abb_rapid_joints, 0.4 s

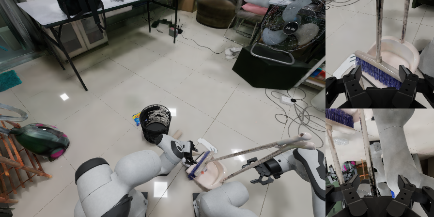R joints 21 -51 -79 -133 -3 61 19, 120 -424 343, -24 90 -37, -96 -17 20, 71. L joints -47 -18 -6 -156 -91 148 83, 246 -162 256, -5 -77 -64, -98 16 -11, 68. Camera -75 77 1173, 62 -1 -78, 1 -100 2
T_ROB_R: MoveAbsJ [21.0,-51.1,-79.4,-133.0,-3.4,61.0,19.1], vmax, fine, tool0;
T_ROB_R: g_MoveTo 70.7;
T_ROB_L: MoveAbsJ [-46.5,-17.8,-6.1,-155.6,-90.9,147.7,82.6], vmax, fine, tool0;
T_ROB_L: g_MoveTo 68.4;

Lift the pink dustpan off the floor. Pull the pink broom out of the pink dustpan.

T_ROB_R: MoveAbsJ [37.4,-54.1,-93.5,-132.8,-9.2,64.1,8.7], vmax, fine, tool0;
T_ROB_R: g_MoveTo 70.9;
T_ROB_L: MoveAbsJ [-48.3,-10.6,-7.4,-150.7,-103.2,147.6,93.9], vmax, fine, tool0;
